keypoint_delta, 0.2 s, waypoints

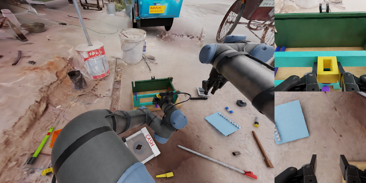R 453 480 403, 2 97 -24, -99 0 -11, 41. L 147 581 454, -12 50 86, 99 2 13, 32. Camera 750, -2 75 66, 100 3 0

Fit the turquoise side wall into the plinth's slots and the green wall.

R500500500505499501496500500 L500500500513500502487500498
